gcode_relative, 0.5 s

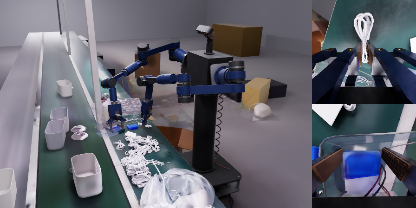R 579 -63 17, 0 34 -94, 96 27 10, 74. L 382 -82 33, 11 -14 -98, 78 63 -1, 8. Camera 938 1677 851, -32 -88 -34, -94 34 0

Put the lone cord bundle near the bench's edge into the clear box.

T1 G91 G1 X-36.4 Y-5.8 Z53.5 A0.2 B0.4 C-2.2 S69.8
T2 G91 G1 X43.4 Y83.0 Z50.9 A-4.9 B-1.9 C14.4 S1.6
